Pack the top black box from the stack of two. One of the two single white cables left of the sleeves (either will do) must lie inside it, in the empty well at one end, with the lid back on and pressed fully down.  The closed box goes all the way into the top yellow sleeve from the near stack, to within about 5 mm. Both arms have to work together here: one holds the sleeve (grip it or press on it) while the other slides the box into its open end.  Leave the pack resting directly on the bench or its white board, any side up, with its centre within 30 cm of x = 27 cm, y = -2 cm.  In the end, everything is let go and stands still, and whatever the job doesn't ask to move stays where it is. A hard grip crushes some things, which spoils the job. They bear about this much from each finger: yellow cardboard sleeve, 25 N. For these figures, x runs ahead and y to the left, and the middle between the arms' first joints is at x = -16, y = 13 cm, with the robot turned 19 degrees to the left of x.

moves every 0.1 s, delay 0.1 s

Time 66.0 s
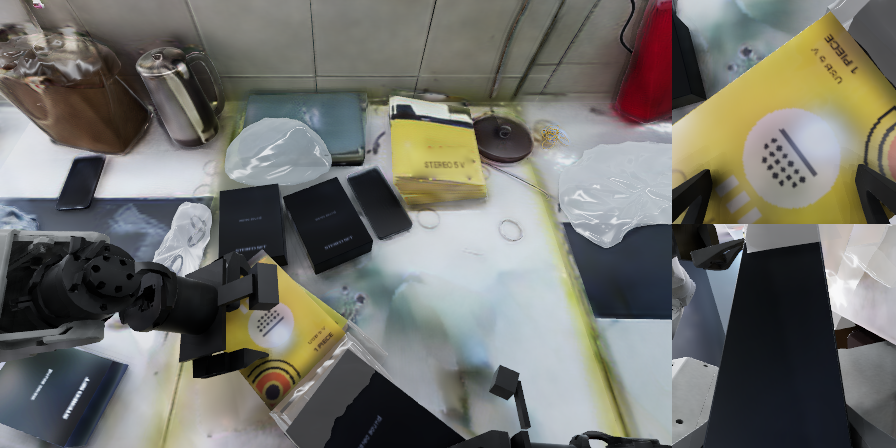C561 R525621238402518506517597485050e632532182 L477620278550586507514500401090e346549247

R492502512
R492498514
R496497512
R500499509
R504499510 L499501499
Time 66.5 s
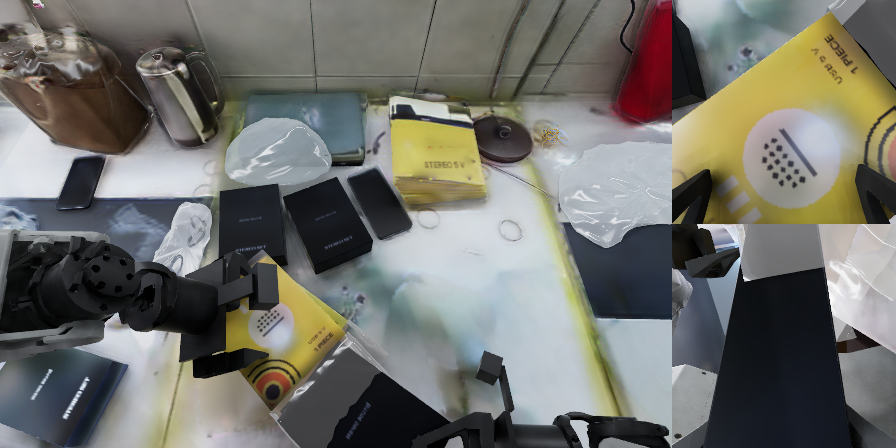C561 R523621242402518504518597484050e631536184 L477620278550586507514500401090e347549247

R507499511 L499501499
R505498508501502500490 Le500505496
R502496505 L500501499e500505496
R497495501500505500490 L499502498
R493493499500506500490 L499501498
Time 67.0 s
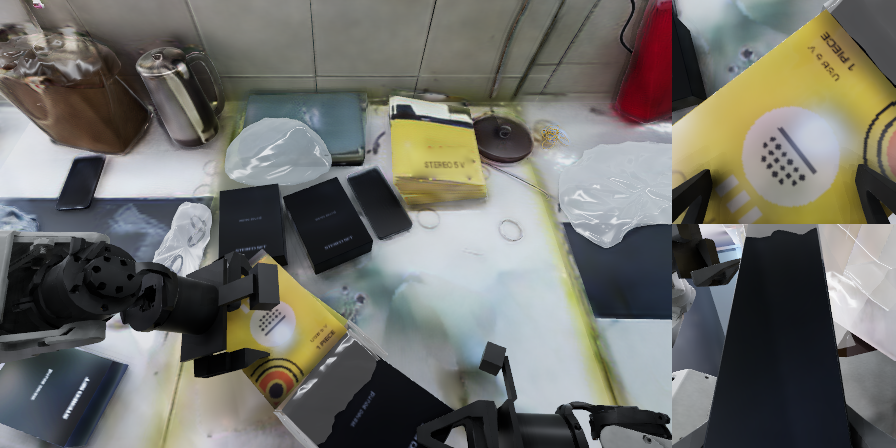C561 R524621245402519505518597484050e631536184 L477620278551586507514500401090e347550247

R494493499501505502490 L499501498
R497495498502503502490 L499501498
R497499500504502505490
R496502502506501508490 L499501498
R495506502507501510490 L499501498
